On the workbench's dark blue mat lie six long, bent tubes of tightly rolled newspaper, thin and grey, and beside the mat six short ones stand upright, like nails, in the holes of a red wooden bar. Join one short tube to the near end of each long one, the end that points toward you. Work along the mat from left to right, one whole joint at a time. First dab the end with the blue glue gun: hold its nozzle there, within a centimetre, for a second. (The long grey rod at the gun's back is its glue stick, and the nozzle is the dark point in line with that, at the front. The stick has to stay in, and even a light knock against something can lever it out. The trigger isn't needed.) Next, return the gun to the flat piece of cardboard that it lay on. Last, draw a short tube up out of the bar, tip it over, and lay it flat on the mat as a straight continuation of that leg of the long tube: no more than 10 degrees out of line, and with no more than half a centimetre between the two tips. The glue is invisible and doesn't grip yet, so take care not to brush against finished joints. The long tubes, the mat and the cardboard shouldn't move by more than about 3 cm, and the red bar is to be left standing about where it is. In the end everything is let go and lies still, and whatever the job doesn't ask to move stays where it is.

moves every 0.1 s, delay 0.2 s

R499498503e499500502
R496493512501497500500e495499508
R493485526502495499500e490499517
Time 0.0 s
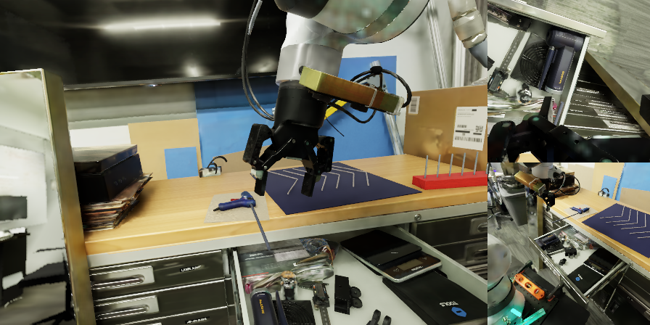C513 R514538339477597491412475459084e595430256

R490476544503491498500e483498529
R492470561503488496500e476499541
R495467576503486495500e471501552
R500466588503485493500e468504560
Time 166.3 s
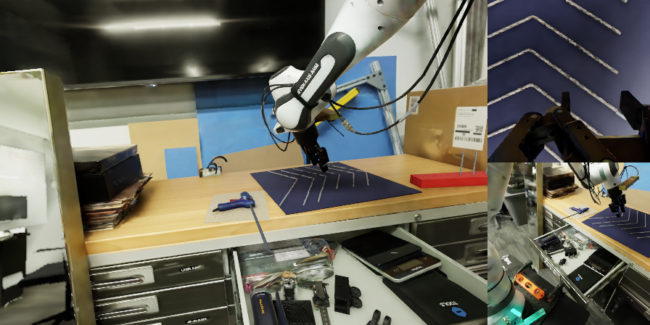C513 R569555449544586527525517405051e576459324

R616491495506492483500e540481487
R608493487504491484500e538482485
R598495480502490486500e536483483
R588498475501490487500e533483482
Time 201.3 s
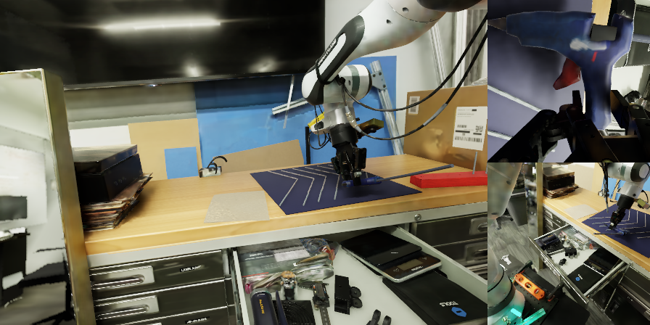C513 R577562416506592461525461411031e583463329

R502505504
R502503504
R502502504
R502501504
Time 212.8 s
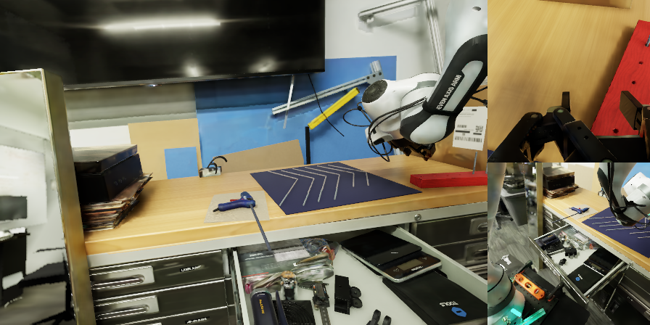C513 R649551445568561541544511411051e602452319

R546504468497494495500e518492485
R536503473497495496500e515493487
R527502480498496498500e511495490
R517500488e508497493
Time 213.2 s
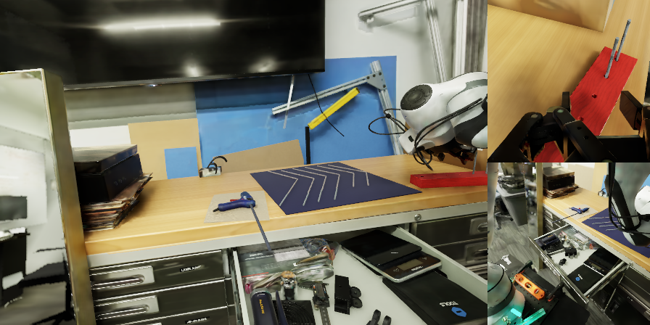C513 R667554434570558542551502414051e608450315

R509498496e505498496
R505497501
R503496503
R503497504
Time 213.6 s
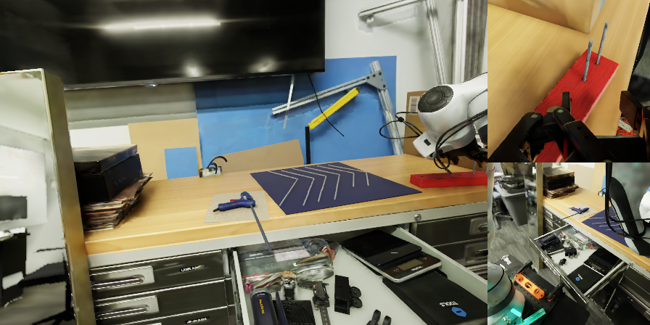C513 R672555429569558543553499415051e610448313

R503497504
R503498504
R502499504
R501499504
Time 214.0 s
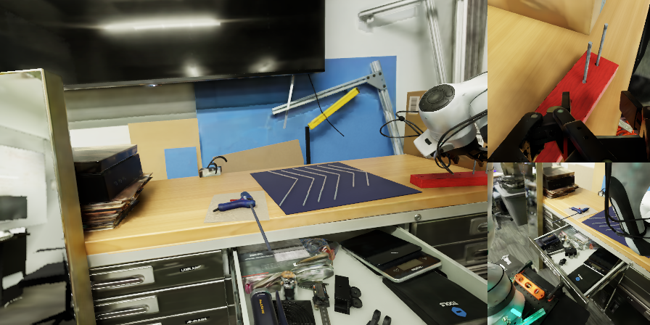C513 R672554429569558543553500415051e611448312

R501500504
R501500503
R501501502
R501502502
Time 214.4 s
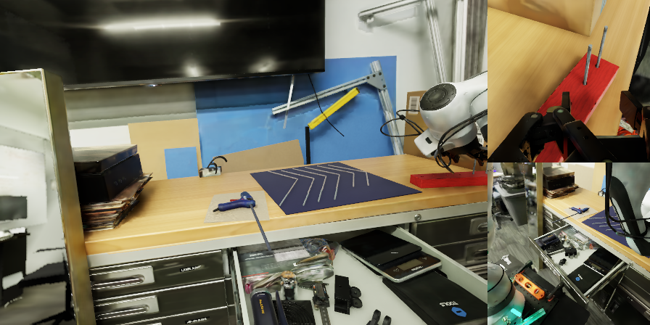C513 R673554429569558544553500415051e611448312

R501502502
R500502501
R500503501
R500503501
R500502501
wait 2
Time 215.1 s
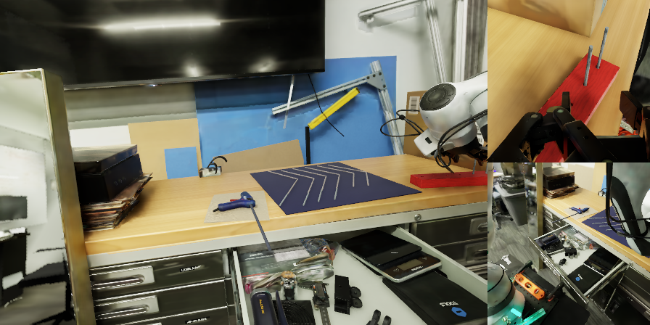C513 R673554430569558544553500415051e611448312

hold
hold
R509507506500500499477
R516512510500500499477
R517513510500500500480
